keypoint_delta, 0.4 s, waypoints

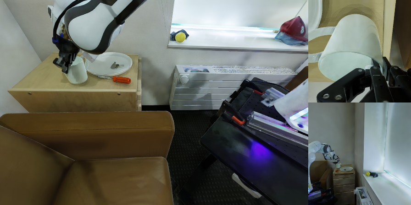R -343 290 448, -49 87 9, -8 5 -100, 8. Camera 424, 4 72 69, 100 -6 0

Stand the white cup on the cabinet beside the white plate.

R497518502496498493497498510
